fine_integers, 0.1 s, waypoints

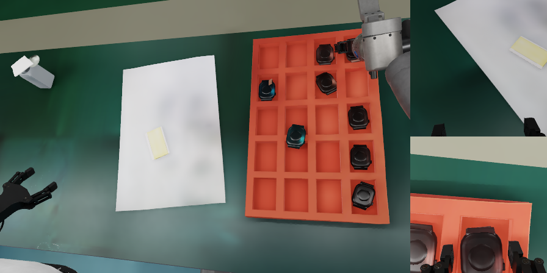R 621 -262 83, 52 8 -85, 15 -99 0, 51. L 257 431 191, 74 -31 -59, -39 -92 0, 72. Camera 153 -188 870, 28 31 -91, 10 -95 -29
62119,-26165,8252,-29706,-2278,-8502,5118,25688,43141,19072,26004,-5251,13175,7240

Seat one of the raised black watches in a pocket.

62038,-26171,7523,-29681,-2377,-8449,5044,25688,43141,19072,26004,-5251,13175,7240
